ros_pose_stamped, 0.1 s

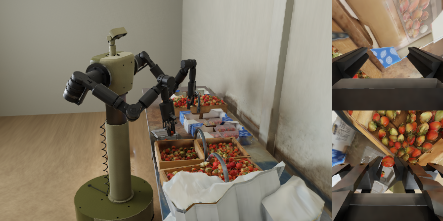R 415 -65 117, 14 8 -99, -36 -92 -13, 23. L 399 415 118, -4 -1 -100, 1 -100 1, 78. Camera 951 -1611 857, -33 88 -34, 94 35 0
right_pose: {position: {x: 0.4145, y: -0.0648, z: 0.1172}, orientation: {x: -0.979, y: 0.189, z: -0.062, w: 0.055}}
right_gripper: {position: 0.0225}
left_pose: {position: {x: 0.3985, y: 0.4152, z: 0.1180}, orientation: {x: 1.000, y: 0.005, z: -0.018, w: 0.003}}
left_gripper: {position: 0.0776}

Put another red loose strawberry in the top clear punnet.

right_pose: {position: {x: 0.3807, y: -0.0360, z: 0.1090}, orientation: {x: -0.933, y: 0.350, z: -0.052, w: 0.068}}
right_gripper: {position: 0.0229}
left_pose: {position: {x: 0.3967, y: 0.4163, z: 0.1169}, orientation: {x: 1.000, y: 0.005, z: -0.019, w: 0.003}}
